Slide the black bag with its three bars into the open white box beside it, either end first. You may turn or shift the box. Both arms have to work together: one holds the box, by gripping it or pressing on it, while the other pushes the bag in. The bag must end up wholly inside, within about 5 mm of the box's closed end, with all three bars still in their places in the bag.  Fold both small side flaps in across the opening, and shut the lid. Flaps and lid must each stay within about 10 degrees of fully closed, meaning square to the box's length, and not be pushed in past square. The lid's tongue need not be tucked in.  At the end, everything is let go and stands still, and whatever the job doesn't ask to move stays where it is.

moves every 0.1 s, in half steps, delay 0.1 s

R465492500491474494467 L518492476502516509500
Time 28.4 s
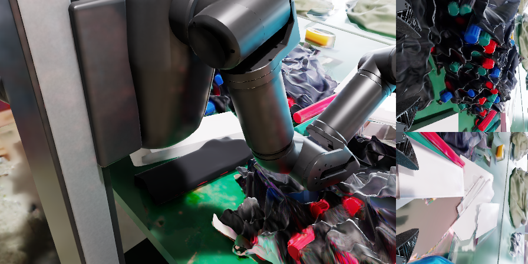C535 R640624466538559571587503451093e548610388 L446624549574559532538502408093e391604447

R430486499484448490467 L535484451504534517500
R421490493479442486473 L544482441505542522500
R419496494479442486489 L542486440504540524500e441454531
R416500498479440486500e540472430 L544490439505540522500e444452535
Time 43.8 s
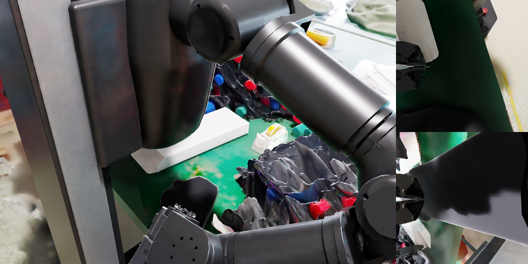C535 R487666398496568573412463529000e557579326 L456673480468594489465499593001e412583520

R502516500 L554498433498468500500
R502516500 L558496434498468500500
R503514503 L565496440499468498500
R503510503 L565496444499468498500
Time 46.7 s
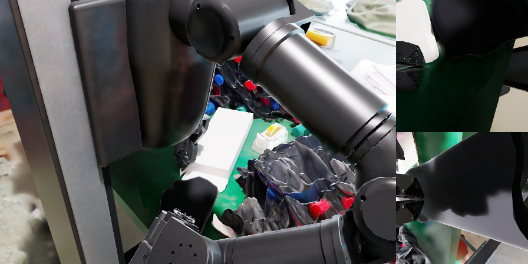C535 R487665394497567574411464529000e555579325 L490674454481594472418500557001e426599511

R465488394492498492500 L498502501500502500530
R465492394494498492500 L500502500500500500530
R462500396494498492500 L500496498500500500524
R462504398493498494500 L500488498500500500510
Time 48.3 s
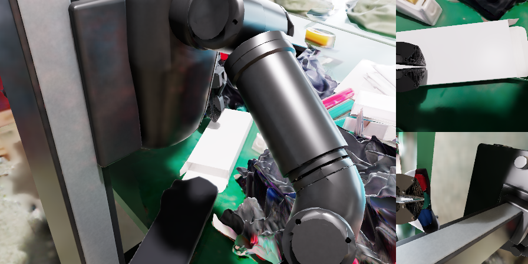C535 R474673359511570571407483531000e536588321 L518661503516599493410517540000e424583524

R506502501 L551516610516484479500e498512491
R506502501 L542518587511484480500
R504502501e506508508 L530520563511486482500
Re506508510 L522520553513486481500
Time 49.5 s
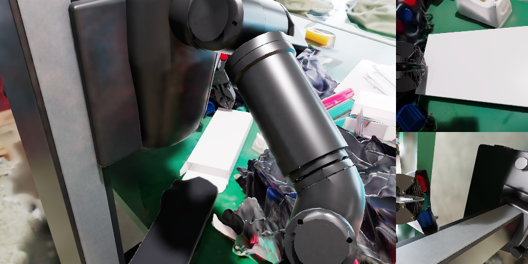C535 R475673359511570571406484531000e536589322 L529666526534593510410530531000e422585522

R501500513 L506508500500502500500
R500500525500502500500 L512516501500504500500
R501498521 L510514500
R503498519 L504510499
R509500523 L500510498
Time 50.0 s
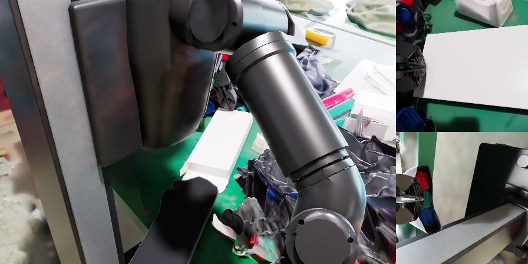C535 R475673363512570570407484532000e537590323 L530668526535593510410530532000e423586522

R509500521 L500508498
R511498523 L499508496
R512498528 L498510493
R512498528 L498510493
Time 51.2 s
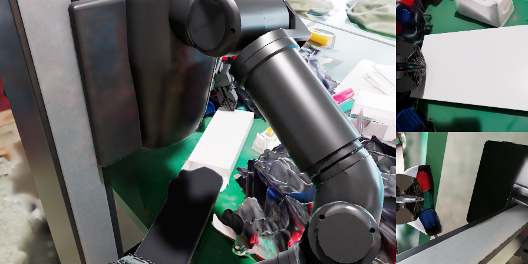C535 R480673375511571570406484531000e545589326 L531668526536593510410531532000e424586522

R512496534 L494510492
R510496527 L494510492
R510496525 L496510493
R510496525 L496510493
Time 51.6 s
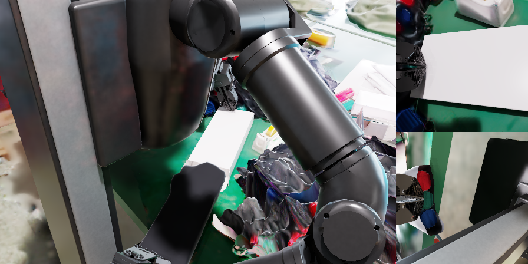C535 R481673378511571570406484531000e546589326 L531668526536593510410531532000e424586522

R512496528 L494508492
R510496525 L494508492
R509494523 L496508493
R509494521 L496508493
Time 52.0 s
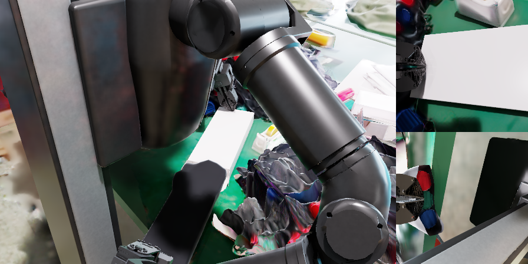C535 R482673381511571570406484531000e547589327 L531668526536593510410531532000e424586522

R509494521 L496508493
R509496521e508506510 L496508493
R509496523e507508512 L496508493
R507494522 L496508493
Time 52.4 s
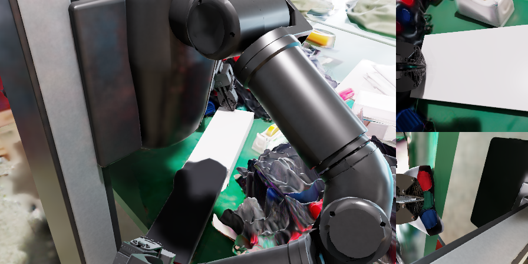C535 R483673383511571570406484531000e548589328 L531668526536593510410531532000e424586522

R505492522 L496508493
R505494520 L496508493
R504494516 L496508493
R506494518 L496508493
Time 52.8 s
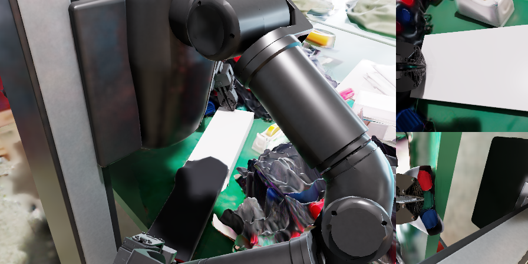C535 R483673384511571569406484531000e549589328 L531668526536593510410531532000e424586522

R507494520 L496508493
R507494520 L496508493
R509492523 L496508493
R508492525 L496508493
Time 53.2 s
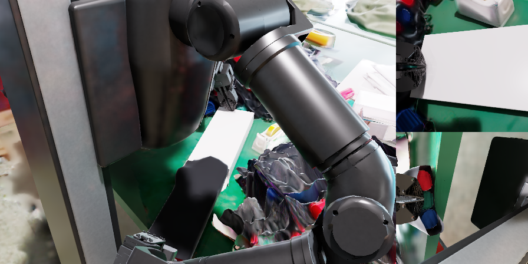C535 R483673385511572569406484531000e550589329 L531668526536593510410531532000e424586522

R508492525 L496508493
R510492527506504500500 L496508493
R511490530506504500500 L496508493
R511490532506502500500 L496508493
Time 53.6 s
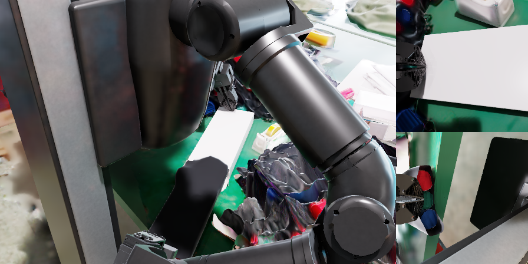C535 R483673385511572568406484531000e550589329 L531668526536593510410531532000e424586522

R510490533506502500500 L494508492
R512490534506504500500e509508515 L494510490
R512490534508504500500e509508515 L494508490
R510488533508502500500 L494508490
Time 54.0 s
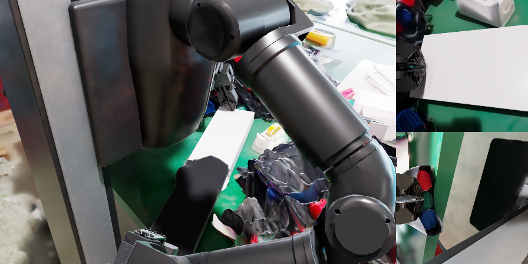C535 R484673386511573568406485531000e550589330 L531668526536593511410531532000e424586522

R509488531508502502500 L494508490
R509488531508504502500 L494508490
R509488531508504500500 L494508490
R509488531508504500500 L494508490
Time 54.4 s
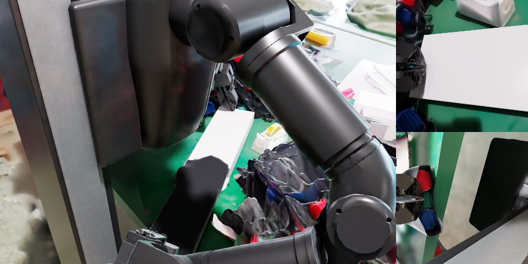C535 R484673386511573568406485531000e551589330 L531668526536593511410531532000e424586522

R509488531508504500500 L494508490
R509488531508504500500 L494508490
R509488531508504500500 L494508490
R509488531508504500500 L494508490
R509488531508504500500 L494508490
R507488531508504500500 L494508490
R507488531508502500500 L494508490
R507488531510502500500 L494508490
R509488531510502500500 L494508490
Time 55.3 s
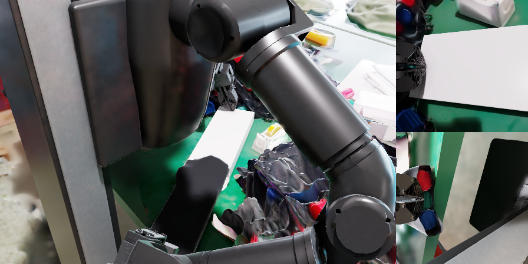C535 R484673386511573568406485531000e551590330 L531668526536593511410531532000e424586522

R509488531508504502500 L494508490
R509488531508504502500 L494508490
R509488531508504500500 L494508490
R509486531508502500500 L494508490
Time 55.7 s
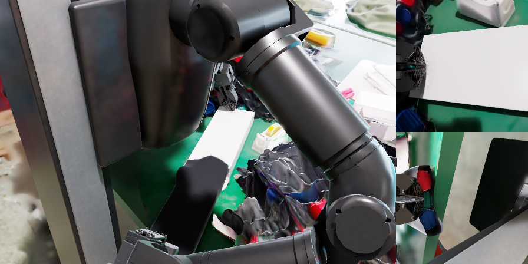C535 R484673386511573568406485531000e551589330 L531668526536593511410531532000e424586522

R509486531508502500500 L494508490
R509486531508504500500 L494508490
R510484533508504500500 L494508490
R510482535508504500500 L494508490
R511482538510504500500 L494508490
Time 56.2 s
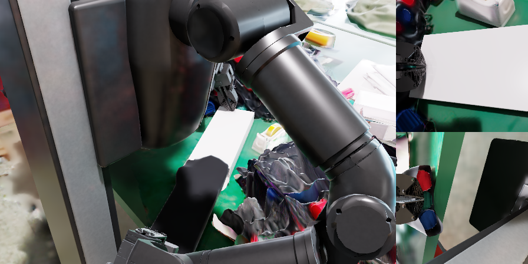C535 R484673386511573567406486531000e551589330 L531668526536593511410531532000e424586522

R512482536510504500500 L494508490
R512484536510504500500 L494508490
R512484536510502500500 L494508490
R512484536510502500500 L494508490
R512484536510504500500 L494508490
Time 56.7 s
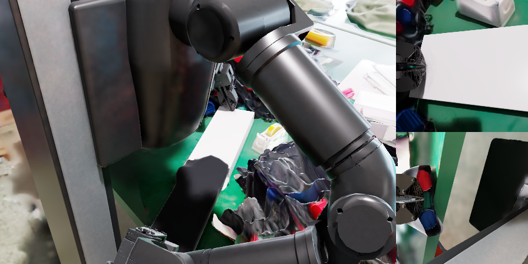C535 R484673386510573567406485531000e551589330 L531668526536593511410531532000e424586522

R512486536510504500500 L494508490
R512486536510504500500 L494508490
R512486536510504500500 L494508490
R512486536510504500500 L494508490
R512486536510504500500 L494508490
R512486536508504500500 L494508490
R512486536508504500500 L494508490
R512486536510504500500 L494508490
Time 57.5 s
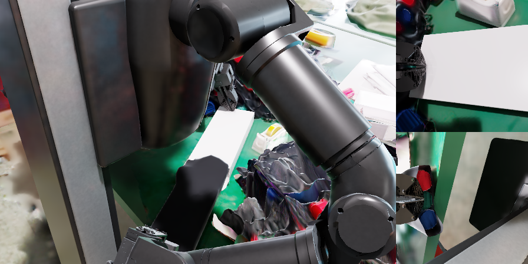C535 R484673386510573567406485531000e551589330 L531668526536593511410531532000e424586522

R512486534510504500500 L494508490
R512486534510504500500 L494508490
R518486535510504500500 L494508490
R522486536510504500500 L494508490
R522486536511504499500 L494508490
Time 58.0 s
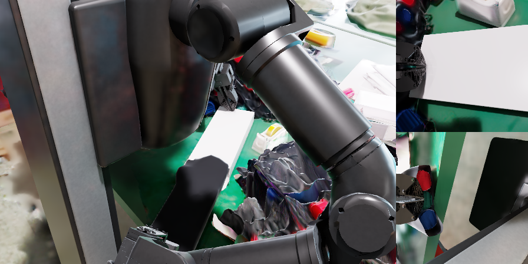C535 R484673386509573568406484530000e552589330 L531668526536593511410531532000e424586522

R520486536509506498500 L494508490
R520486536509506498500 L494508490
R518488535510504500500 L494508490
R518488535510504500500 L494508490
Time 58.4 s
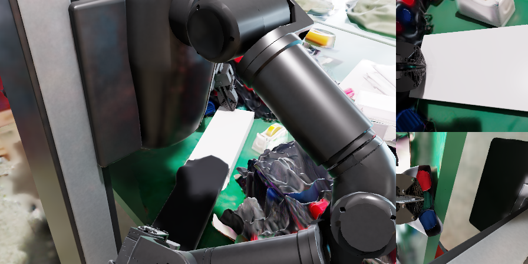C535 R484672386510573567406484530000e552588330 L531668526536593511410531532000e424586522

R518488535509506498500 L494508490
R518488535509506498500 L494508490
R516486537511504499500 L494508490
R516486537510504500500 L494508490
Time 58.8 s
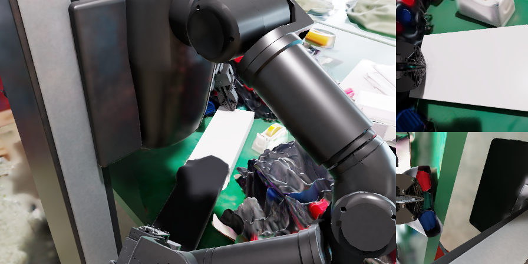C535 R485672386510573567406485531000e552588330 L531668526536593511410531532000e424586522

R516488537510504500500 L494508490
R516488535510504500500 L494508490
R514486534509504498500 L494508490
R516486535509506498500 L494508490
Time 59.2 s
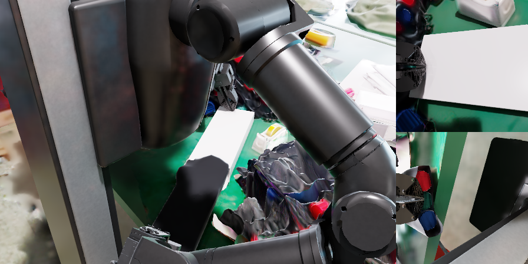C535 R485672386510573567406485530000e552588330 L531668526536593511410531532000e424586522

R514486536510506500500 L494508490
R514488536510504500500 L494508490
R514488536510504500500 L494508490
R509488537510504500500 L494508490
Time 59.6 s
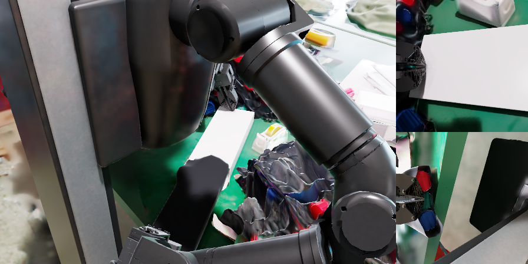C535 R485673386510573567406485531000e552588330 L531668526536593511410531532000e424586522

R507486539508504500500 L494508490
R502486540508504500500 L494508490
R500486541510504500500 L494508490
R500486541510504500500 L494508490
R505486538510504500500 L494508490
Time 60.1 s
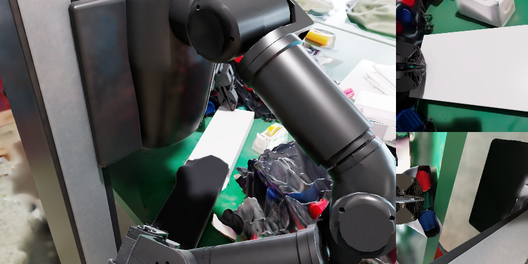C535 R484673387511574567406486531000e552589330 L531668526536593511410531532000e424586522

R507484539510504500500 L494508490
R507484537510504500500 L494508490
R507484537510504500500 L494508490
R507484537512504501500 L494508490
R507484537512504501500 L494508490
R507486537510504500500 L494508490
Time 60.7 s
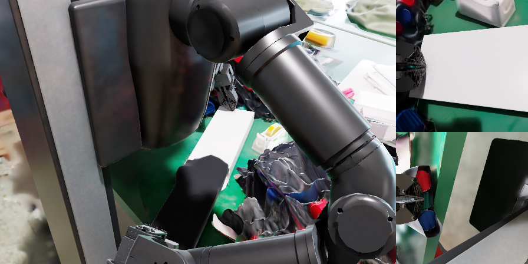C535 R484673387511573567406486531000e551589330 L531668526536593511410531532000e424586522

R507486537510504500500 L494508490
R507486537510504500500 L494508490
R507486537510504500500 L494508490
R507486537510504500500 L494508490
R507486537510504500500 L494508490
R511486538510504500500 L494508490
R513486538510504500500 L494508490
R515486539510504500500 L494508490
R516488541510504500500 L494508490
R516488541510504500500 L494508490
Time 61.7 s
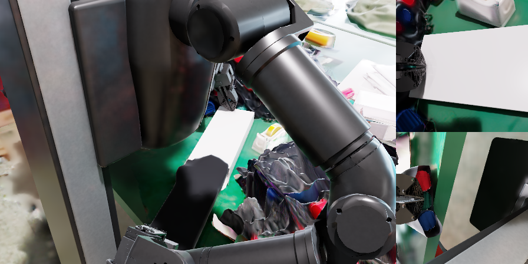C535 R484673387510573567406485531000e551589330 L531668526536593511410531532000e424586522

R517486539510504500500 L494508490
R517486539510504500500 L494508490
R517486539510504500500 L494508490
R517484539511506499500 L494508490
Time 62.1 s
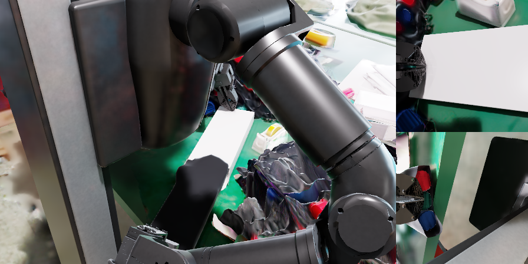C535 R484673387510573567406485530000e552589330 L531668526536593511410531532000e424586522

R517484539511506499500 L494508490
R516484541510504500500 L494508490
R515484541510504500500 L494508490
R515486541511504499500 L494508490
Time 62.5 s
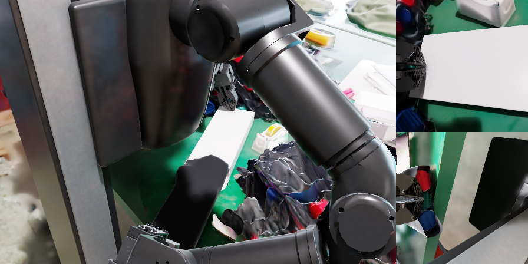C535 R484673387510574567406485530000e552589330 L531668526536593511410531532000e424586522

R515486541511506499500 L494508490
R515486541511506499500 L494508490
R515484541510504500500 L494508490
R515484541510504500500 L494508490
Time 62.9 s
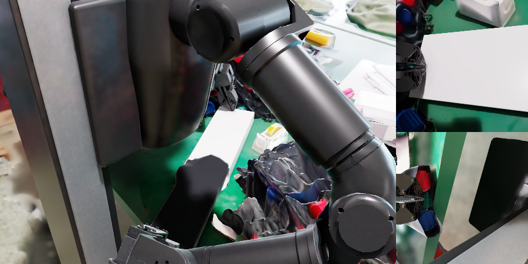C535 R484673387510574567406485531000e552589330 L531668526536593511410531532000e424586522

R500500500500500500500 L494508490
L494508490
R494496500 L494508490
R493494502 L494508490
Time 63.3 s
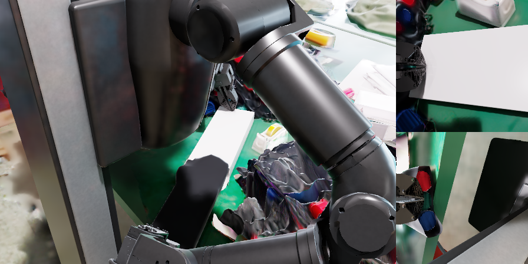C535 R484673386510574567406485531000e552589330 L531668526536593511410531532000e424586522

R495496503 L494508490
R499496504 L494508490
R499496504 L494508490
R498496500 L494508490
R497496495 L494508490
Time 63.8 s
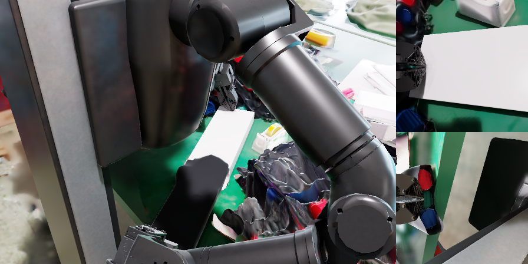C535 R483673386510574567406485531000e551589330 L531668526536593511410531532000e424586522

R499498496 L494508490
L494508490
L494508490
L494508490
L494508490
L494508490
L494508490
L494508490
L494508490
L494508490
L494508490
L494508490
L494508490
R502504500506502500500 L494508490
R502508500510506500500 L494508490
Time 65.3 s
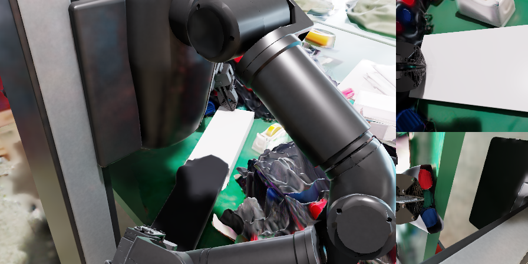C535 R483672386511572569406484531000e550590330 L531668526536593511410531532000e424586522

R501508502506502500500 L494508490
R500502508 L494508490
R503496513 L494508490
R504496516 L494508490
